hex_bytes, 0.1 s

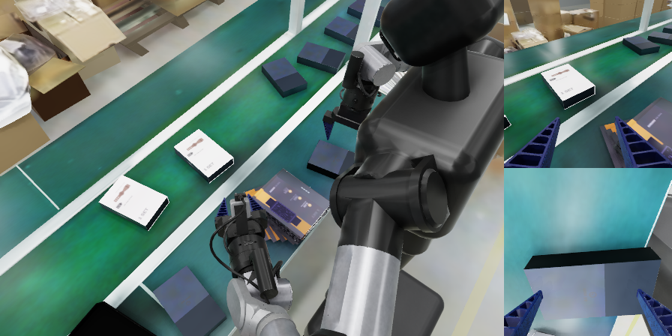R 294 905 719, -5 99 -11, 86 -1 -50, 103. L -41 812 462, -18 22 96, 98 1 18, 61. Camera 977, 0 82 57, 100 0 0

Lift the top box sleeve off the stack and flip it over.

7937F87B77FB7FF8370007E583A7D275D7F681C6A9
